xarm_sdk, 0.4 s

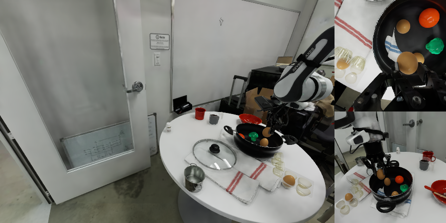R 492 -101 167, 1 -3 -100, 62 -78 3, 38. Camera 334 707 582, 72 -53 -45, -59 -81 1
arm.set_servo_cartesian([491.8, -100.8, 167.3, 178.3, 0.5, 38.4])
arm.set_gripper_position(382)

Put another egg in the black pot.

arm.set_servo_cartesian([504.0, -98.1, 96.6, 180.3, 0.1, 37.8])
arm.set_gripper_position(4)
